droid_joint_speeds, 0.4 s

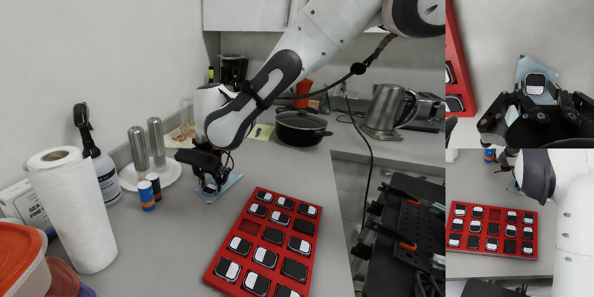R joints 24 52 -6 -91 6 142 93, 651 224 18, 1 -1 -100, 97 23 1, 55. Camera 248 645 483, 56 -67 -48, -76 -65 2

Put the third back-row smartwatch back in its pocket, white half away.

[0.00, 0.00, 0.00, 0.00, 0.00, 0.00, 0.00, 0.37]
